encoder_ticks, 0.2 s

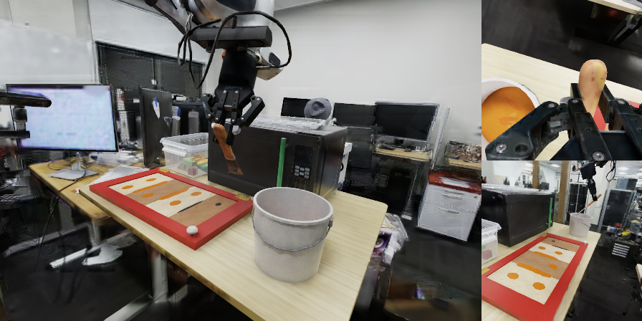R joints -18 10 -8 -100 -13 89 -35, 435 -279 270, -44 -10 -89, -22 98 0, 23. Camera 74 -554 354, 81 52 -27, 55 -83 5
1844,2164,1961,912,1896,3060,1645,23

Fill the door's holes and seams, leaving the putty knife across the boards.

1807,2318,1938,1141,1850,2988,1522,0
